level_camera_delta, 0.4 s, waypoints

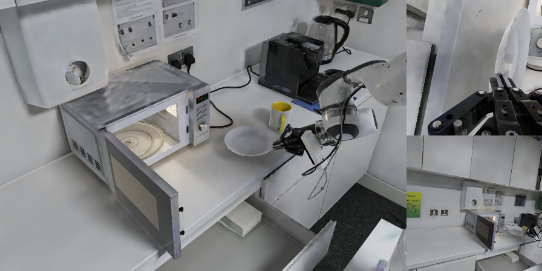R 258 802 1053, -76 56 33, -51 -83 23, 3. Camera 879, 0 58 81, 100 0 0

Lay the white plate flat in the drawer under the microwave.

R500489494501500501497
